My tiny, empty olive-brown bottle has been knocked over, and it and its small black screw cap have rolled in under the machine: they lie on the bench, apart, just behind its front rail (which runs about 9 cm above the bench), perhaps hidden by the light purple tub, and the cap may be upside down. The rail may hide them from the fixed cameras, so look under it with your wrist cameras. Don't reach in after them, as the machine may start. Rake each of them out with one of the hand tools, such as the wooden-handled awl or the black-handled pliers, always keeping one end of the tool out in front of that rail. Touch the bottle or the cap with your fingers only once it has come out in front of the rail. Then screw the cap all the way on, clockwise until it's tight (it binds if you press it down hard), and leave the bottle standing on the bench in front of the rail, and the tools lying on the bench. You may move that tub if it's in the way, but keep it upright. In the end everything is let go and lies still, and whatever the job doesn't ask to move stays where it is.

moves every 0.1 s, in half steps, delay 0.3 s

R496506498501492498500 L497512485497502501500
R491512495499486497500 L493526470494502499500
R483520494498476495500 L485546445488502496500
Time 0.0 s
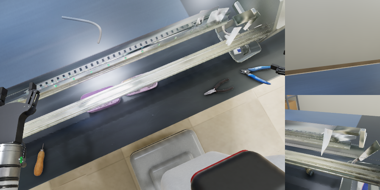C579 R609642310442557557571501571066e631618225 L417612277483528595599502517066e461629179

R479528492497466492500 L484558431486504497500
R478530491497464492500 L479564422485504499494
R479528492497464492500 L481562423485506499494
R479528492497464492500 L481562423486506497494
R479528492497466492500 L481560423486504497500
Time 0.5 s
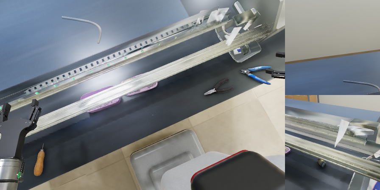C579 R605647308433561543553498585066e634616232 L415623264487537592599503513064e461627172

R479528492499466493500 L483560424486504497500
R480528490499464493500 L482560426486506497500
R480526490498464490500 L481562423486506497495
R479526492498464490500e509474547 L481560423485504499495
R479528492497464492500e507474548 L483560424483504498495
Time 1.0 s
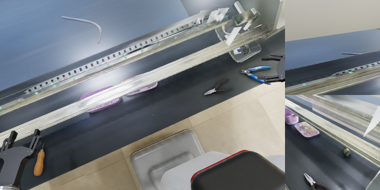C579 R600655305428566520524496597066e637612243 L410639246493548587600502507058e461624162

R482526495499466493500 L483560424483506498500
R481526497500466491500 L481560423486506497500
R481526493498466490500 L483560424486504497500
R481526493497466492500 L484558427485504499495
R481524493499466493500 L484556429485506499495
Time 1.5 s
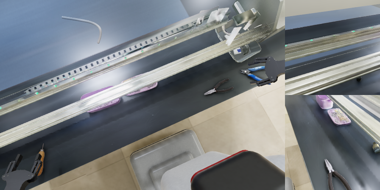C579 R594663303430572496491497600066e637608256 L406654227498559581600502501052e457618156

R485520495499472493500 L485546441487504498500
R487518495498478495500 L487538451490502497500
R490514497498484495500 L490526466494504499500
R492508498499486497500e495486518 L493520474494502499500
R496504498501492498500e503488508 L497508489
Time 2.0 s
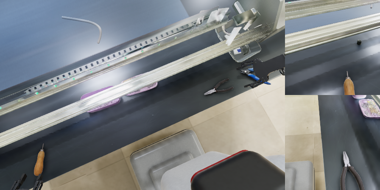C579 R590669301438576478466499594066e632605267 L402668211502567574600500497048e453613153

L499504497
hold
hold
hold
R486510493 L496508516500504500500
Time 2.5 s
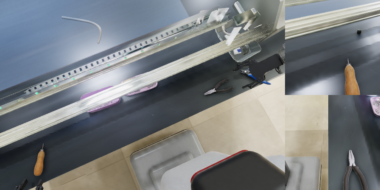C579 R589670300441577474460500592066e631604270 L401670207503569572600500497048e450611154

R474516489 L494514529499506502500
R471518485497500501500 L495514531499506502500
R477516488 L496512525
R482516491 L499512520
R488514492 L502512514
R492514494 L503512511
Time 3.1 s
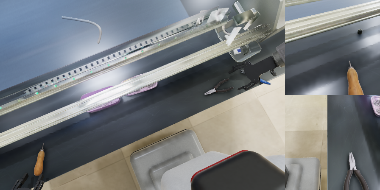C579 R585672299441577474460500592066e630607268 L400673212505570571600501493048e448612156

R491512495 L502510510
R491510495 L502508510
R492510494 L502508510
R494510495 L503510508
R496508495 L503506508
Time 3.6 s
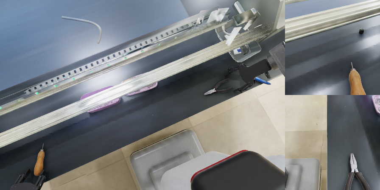C579 R582675298441577474460500592066e629609267 L400675215505570571600500493048e448613158

R496504498500500500464 L503504504501502498464
R498502499500500500464 L501502503501502498464
R499502497500500500475 L499498502500500500476
R499502497500500500487 L500498500500500500486
R499502497500500500488 L503500499500500500486
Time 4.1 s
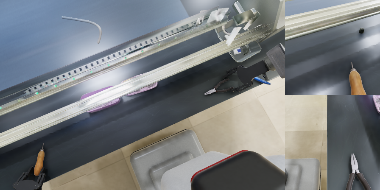C579 R582676297441577474460500592044e629610266 L400677216505570571600500493027e448613159

R498502499500500500488 L501500498500500500486
hold
hold
hold
hold
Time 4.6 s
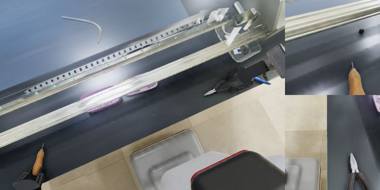C579 R582676297441577475460500592043e629610265 L400676216505570571600500492027e448613159

R497496501500508500490 L501498503
R498490504500516500490 L502496505
R497482505500526500490 L503492508503502499490
R495478509500534500490 L503490508
R495486509502536501490 L501486512502504501490
R497492510502536501490 L500484513
R495496509500536500490 L500486513502504501490
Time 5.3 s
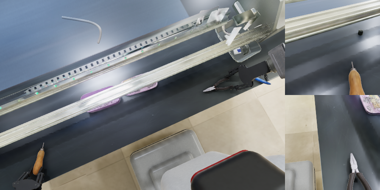C579 R581674298439577485478501597043e631612259 L401676217506569572600499492027e447613159

R497496510500538500490 L502486514503504499490
R497498510502538501490 L502488514503506499490
R497498510502536501490 L502490514
R495500509500536500490 L503494517502506501490
R497498510503538499490 L503496520504506502490
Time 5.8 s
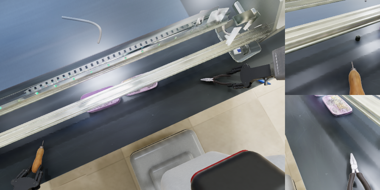C579 R581673301437578506511501599043e632617245 L402672220509568573599499488027e446613160

R497498510503538499490 L503498520504506500490
R497498510500538500490 L503498520503506499490
R496498512500536500490 L503498520503506499490
R497498510503534499490 L502498519502506501490
R496498507503528499490 L503498517
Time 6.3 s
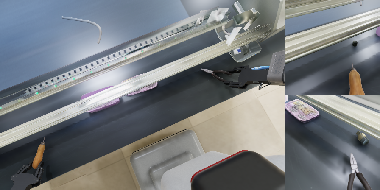C579 R580673304444578526544502590043e627622232 L403672224512566574599500484027e444612162

R495500504500524500490 L502498514502504501490
R497498505502518501490 L502500510
R497498505503512499490 L501500507
R498498504500506500490 L499498506
Re508494497 L500500504
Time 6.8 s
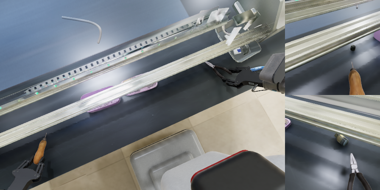C579 R580673305452578539564501577043e621626224 L403672227515565575598500481027e443612164

Re511494497
hold
hold
hold
hold
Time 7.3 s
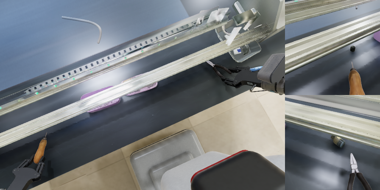C579 R579673306453579541566501575043e619626223 L403671227515565575598500480027e443613165

hold
R487506509502504501490 L509504522495500502490
R473512518504508502490 L515508546487498503490
R464510522504506502490 L521512556485496503490
R462506526504506502490e495504511 L520516553483496503490
R464506527e505500516 L520514553487496504490
R471504526503502499490 L516510553489498503490
R477502527 L513506549
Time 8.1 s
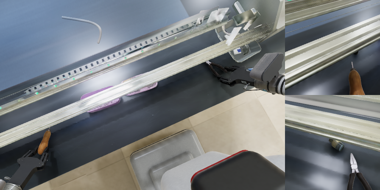C579 R574675309455578544571501571043e616628224 L407674237512573567599499484027e446617167

R474502525 L508502547
R466500510501490503490e520492526 L514502530500506500490
R460498495501480503490e532486525 L522502514500514500490
R466498487501474498490 L522500505500520500490
R467498485501474498490 L521498504500524500490
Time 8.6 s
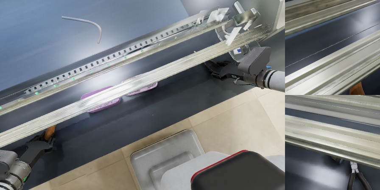C579 R567676314454577544570501572043e617628229 L410675249511576564599500483027e447619173

R465500480500470500490 L520496501500526500490
R467500481500468500490 L522496500500526500490
R471500483500468500490 L523496498500526500490
R471498483500468500490 L524498497500526500490
R475498483500468500490 L521498495500526500490
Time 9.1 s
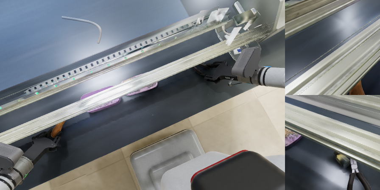C579 R559676310445577532550500587043e622626236 L416675249524577560593500463027e443616176

R476498486500466500490 L521496495500528500490
R481500488498466499490 L521496495500528500490
R483498489500466500490 L519496494502526501490
R484498487500468500490 L516496495502526501490
R485498481498468499490 L516496495500526500490
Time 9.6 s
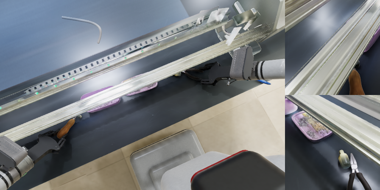C579 R553676306438577515523500597043e624623246 L422676248538577552581500442027e437612181

R484498478500466500490 L514496494499526502490
R485498477500466500490 L513496493499528502490
R487498478498466499490 L514498489499526502490
R489498478500466500490 L514496489499522502490
R491498478500476500490 L515498483500518500490
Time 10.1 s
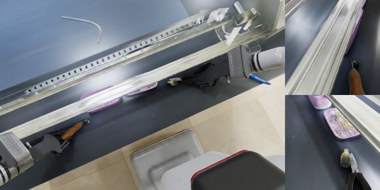C579 R549676301436577496494500600043e624620257 L427676246549577542565501424027e433607188

R496498473498484499490 L514498480500514500490
R498500477500488500490 L513498484500508500490
R500500482500494500490 L509500487
R499498484 L509502487
R501500485 L508500488499502497490
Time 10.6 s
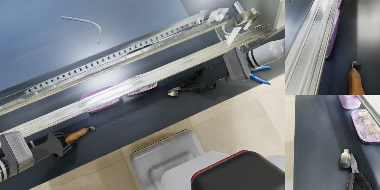C579 R548676296438577484474500597043e623618262 L430675243553577535553502415027e431605191

R501502485 L507500490
R501502485 L506500492
R501502485 L506498492
R502502487 L506500492
R500502491 L503500495
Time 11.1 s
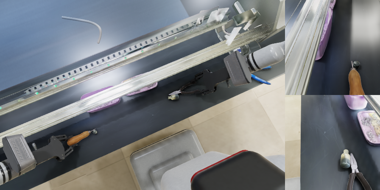C579 R548676293438577484474500597043e623618261 L432675241554577534552501414027e432606189

R500500496
hold
hold
hold
hold
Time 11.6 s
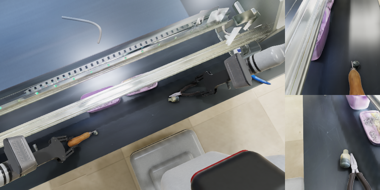C579 R548676292439577483474500597043e624618260 L433675240555577534552500415027e432606188

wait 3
R512498506 L473496491501494503490
R526496515 L447492484503488504490
R537494524 L445494481502476501490
R540494523 L458496485505466496490
R542496519 L471502483505464491490
R541500516 L475506483505466491490
R529500510 L485504490503478495490
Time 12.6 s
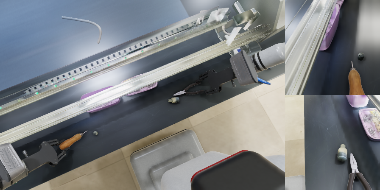C579 R554675294438577483473500596043e626617261 L424674237549575544564502423027e431604185

R525502508 L485504490502478496490
R522502509 L483502494504476497490
R524504510 L486506488504478497490
R514502507 L493504492502486496490
R511502505 L494504495501492498490
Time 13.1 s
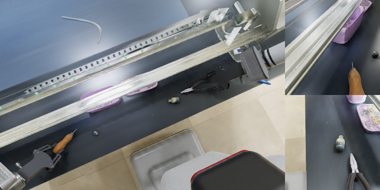C579 R561675297439577483473500596043e628614261 L419674234541571557581501441027e434607177

R512502504 L491504495501492498490
R512502504 L491508495501492498490
R512502504 L491508495501494498490
R512502506 L491506495500494500490
R512504506 L488504496500492500490
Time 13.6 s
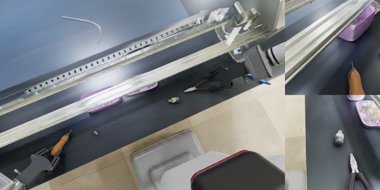C579 R564676298439577483473500596043e629614261 L417675233537570561586500448027e436609173

R511502505500500500516 L494502499500496500515
R507502504500500500516 L499504497500498500515
R505502503500500500512 L500502500500500500512
R503500504
R503500504
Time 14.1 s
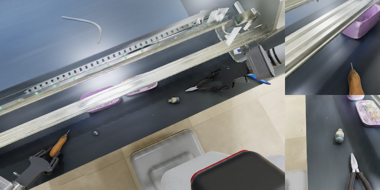C579 R565677298438576482473501596055e629613262 L415676232535570563587500452038e437609172

hold
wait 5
R500480500 L500484500
R500460500 L500466500
R490450497504502493500 L506454501496498503500
R484450492505502485500 L515452501491498504500
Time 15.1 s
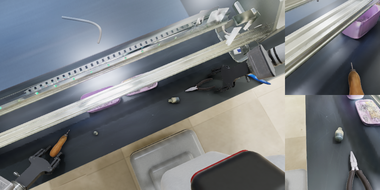C579 R566676298438576482473501596057e629613262 L415675232535570563587500452040e437609172

R471470483508502475500 L533472506485500508500
R462494478510502467500 L543492508478500511500
R452502475511500465493 L550506512475500514500
R450500479511502465493 L550508512473498513500
R450498479511500465492 L549508514473498513495
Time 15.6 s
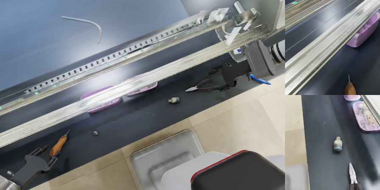C579 R560667295451586488478502597057e628610266 L420666234529578555588500453040e441612168

R448496478511500465500 L547506513473500513495
R446496477511500465495 L547504517475502514494
R445496476510498467500 L547502517474502516500
R445496476508498466494 L548502520474500516500
R446496475507500465500e357456542 L546502519474500516500e472486560
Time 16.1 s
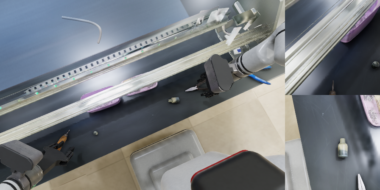C579 R549667290482598496484501599047e609607281 L432668237518592534589499455035e443615172

R446496475507500465494e363446527 L544500520475502514500e467478564
R449494476506500467500 L538498517475502514500
R455496477505500473500 L532498516480502512495
R464498477503500477500 L532498516484502510495e484478562
R475500483503500481500e432460488 L523500512487500507500e481470542
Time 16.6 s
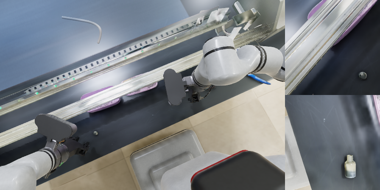C579 R538667285513599502487500599039e578599290 L443669241505599510590500456033e438613186

R480500487503500486500e448460492 L513496509491502504500
R488498494 L506498505
R495500497 L504498502
R500502496
hold
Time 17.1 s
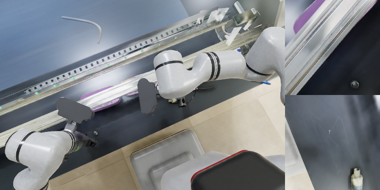C579 R532666282527596504488500599039e560592287 L448669243500600501590500456029e436610198

hold
R488520496 L510512512
R478532495 L513520522
R475534496 L516522526
R479528496 L511516522e491484509
R490516497e494492499 L507508513e483478503
R498514499e500492504 L497508505
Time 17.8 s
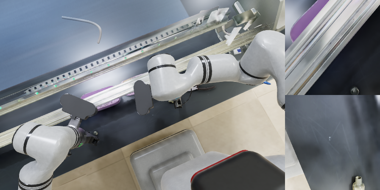C579 R529671281528596503488500599039e558592285 L450672247500600500590500456029e436610200

R501514503 L496514500
R503514504 L498516499
R504514502 L501514498
R504514500 L503512499e494494495
R504514500 L501512498e494492495
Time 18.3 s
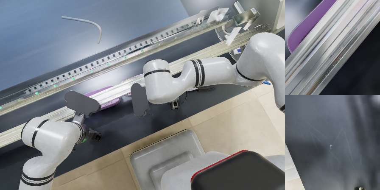C579 R528675281527596504488499599039e556593285 L451675248500600500590500456029e435608201

R503512499 L496508498
R503510499 L498508499
R503508499 L498508499
R502506501499500502470 L500506500500500500481
R500504500499500502470 L501504498500500500481
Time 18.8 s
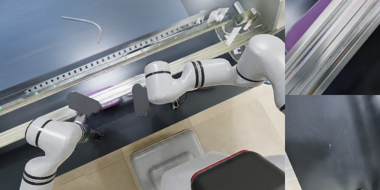C579 R528677281527596504488500599039e557594284 L451677248500600500590500456029e435608200

R502502501500500500480 L501502498500500500487
R501502503500500500490
R501502503500500500490
R502500501500500500490
R500500500 L501500498500500500507
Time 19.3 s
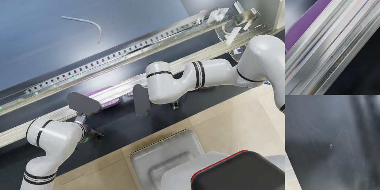C579 R529678280527596503488500599020e557594285 L451678248500600500590500456013e435608200

hold
hold
hold
R495490497500500504490 L500498500
R488480494499500511490 L500494500
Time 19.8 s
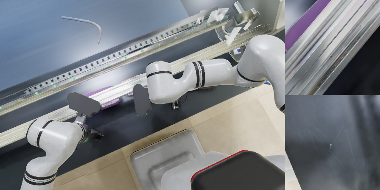C579 R529678281527596503488500599020e559594285 L451678248500600500590500455013e435608200

R479472492496498521490 L500488500500498500500
R476472490495496527490 L499484502
R476484490494498533490 L496482503
R476494490493498535490 L497482501502498501500
R476500490493498535490 L497482501
R469498486494496538490 L499482502e487480507
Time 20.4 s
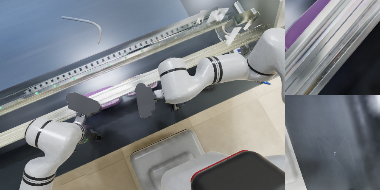C579 R523673278508600501485500599020e567595289 L451676248500600500590499456013e434607200

R465500485494496538490 L498482504500498500500e485476508
R461500485493498537490 L495480504
R458500481493498537490 L496480503
R456498480493498537490 L496482503
R454498476493498537490 L498482504501498503500
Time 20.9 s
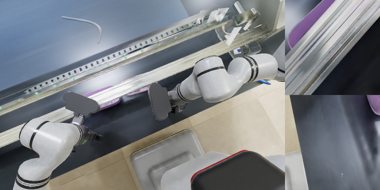C579 R515673274476597495481500598020e584603289 L452672248501600500591499458013e432604201

R449500476493498537490 L499482502
R447500473491496536490 L499484502500498500500e486476502
R444500469488496537490e535552444 L497486501500496500500e485472499
R440500467488498537490e528552440 L495486502502494501500
R439500466488500537490 L497488501
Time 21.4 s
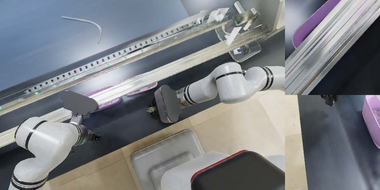C579 R502673269446584489478499597020e598613282 L452668247500600499592499460013e431602202

R435498465488498537490 L497488501502496501500
R433498464486498536490 L498488499500494500500
R427496463486498536490 L498490499500494500500
R425494462486498536490 L498490499500494500500e489478499
R423496461485500535490 L497488501502494501500e488474501
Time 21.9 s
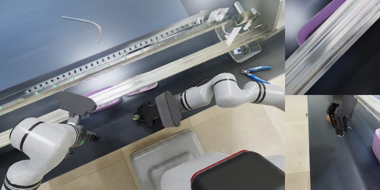C579 R486673261423561480474498596020e601623269 L452666247500600500593500464013e429598201

R420498459483500534490 L496486503501496503500
R421502457484500528490 L497488501501496503500
R422502456484500523490 L500490500500496500500
R452500467489498512490e449506481 L498492499
R480498483491500504490 L497492501502496501500
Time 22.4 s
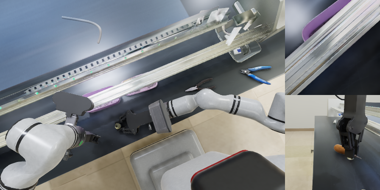C579 R468675253410536474471497596020e593629259 L452664246500600500595500469013e428596201

R496502500 L497492501e492482498
L497494501e492480498
Re501494516 L496496503
Re503494517 L498496504
hold
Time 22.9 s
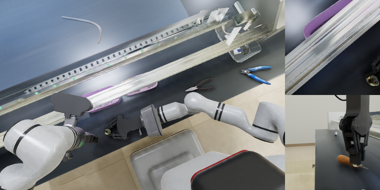C579 R462676249408529472471500596020e585631255 L451662245500600500596500472013e427594201

hold
hold
hold
hold
hold
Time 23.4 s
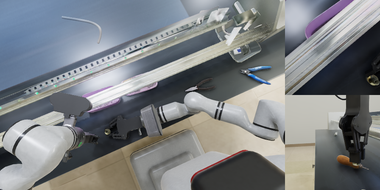C579 R462676249408529472471500596020e585631256 L451662246500600500596500472013e427593201

hold
hold
L525506508
L545510514
L551512515
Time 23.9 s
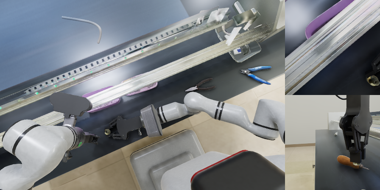C579 R462676249408529472471500596020e585631256 L451662246500600500596500471013e427593202

L538510513
L529508508
L518512505
L510518503
L508518502
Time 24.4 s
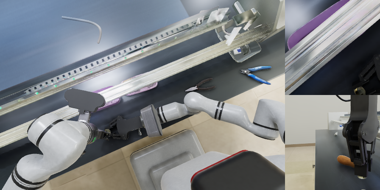C579 R462676249408529472471500596020e585631256 L461664249500600501596500472013e430596207

L506516501e501500503
L505514498e499498502
L501514498
L500514500
L497512501
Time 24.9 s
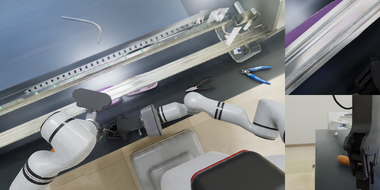C579 R462676249408529472471500596020e585631256 L463668249500600501596500471013e431597209

L498508499
L498504499
hold
hold
hold
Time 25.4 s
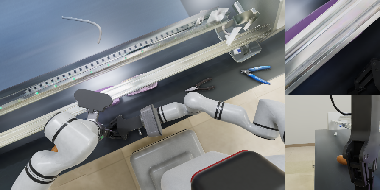C579 R462676249408529472471500596020e585631256 L463669250500600500596500471013e431597209

hold
L500502500
L500504500
L500504500500534500500
L500504500500568500500
L498504499497580501500
L498504499499582502500
L498504499500580500500
L498504499500580500500
L496504500499580502500
L496504500499580502500
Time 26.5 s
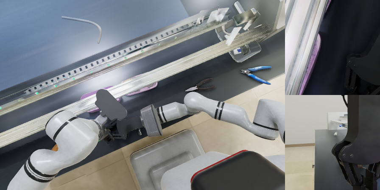C579 R462676249408529472471500596020e585631256 L464670249500600500553500415014e430594209

L497504501500580500500e501496503
L496504503500580500500e499498502
L496504503502578501500
L496504503502580501500
L495504504502546501500
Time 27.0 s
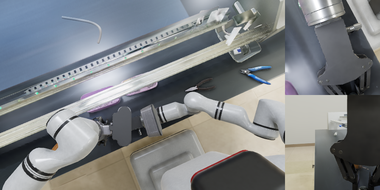C579 R462676249408529473471500596020e585631256 L464671249501600499479500402013e429591210

L495502504502510501500
L498502504
L498502504
L497502505
L497500505
